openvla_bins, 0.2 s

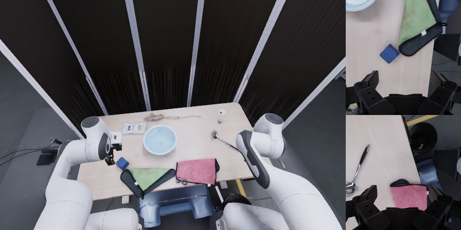R 413 217 907, 0 62 79, -18 77 -61, 85. L -334 230 898, -1 62 78, 18 77 -61, 85. Camera 1149, 0 -62 -78

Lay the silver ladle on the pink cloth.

128 124 141 128 131 132 255 128 128 128 128 128 128 255
